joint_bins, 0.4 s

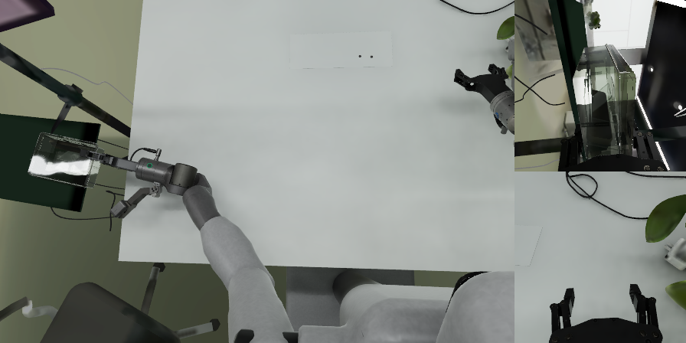R joints 8 9 -2 -85 5 40 7, 576 -242 109, 80 10 -59, 13 -99 1, 72. L joints -14 12 -37 -49 -110 -33 -31, 358 729 126, 23 97 3, -3 -2 100, 57. Camera 143 191 991, 20 11 -97, 2 -99 -11

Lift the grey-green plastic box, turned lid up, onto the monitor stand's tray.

128 128 128 128 128 128 128 255 124 129 126 140 126 132 120 57
